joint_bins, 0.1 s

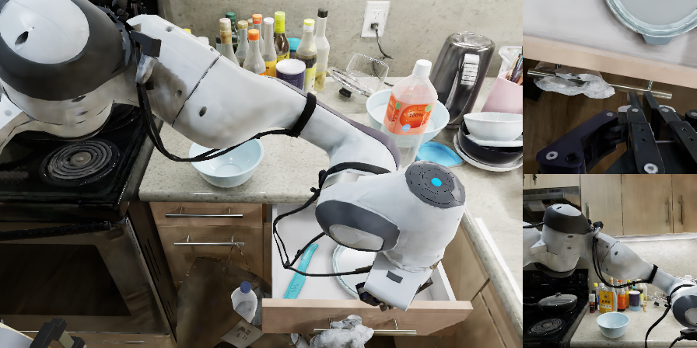R joints 7 60 -61 -108 73 126 60, 431 -470 12, 11 -4 -99, 52 -85 9, 10. Camera 33 -372 655, 68 26 -68, 35 -94 0

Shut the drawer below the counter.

115 131 131 133 131 124 129 8
